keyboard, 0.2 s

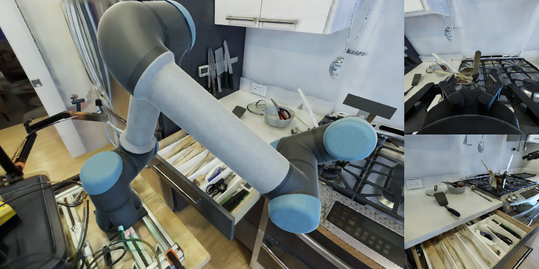R 426 327 481, 60 38 70, 73 10 -68, 85. Camera 641, -2 58 82, 100 3 0

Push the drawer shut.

> a3 f6 s1 k1
